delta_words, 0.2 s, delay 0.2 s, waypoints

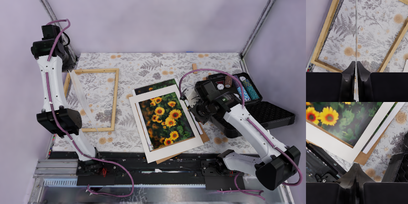R 187 788 365, -32 91 27, 64 0 76, 0. L -406 651 561, -30 81 51, 89 5 45, 3. Camera 954, -2 86 50, 100 2 0

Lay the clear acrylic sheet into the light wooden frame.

R right 0 tipaway 0 L left 14 up 16 away 25 tipaway 6 close 3
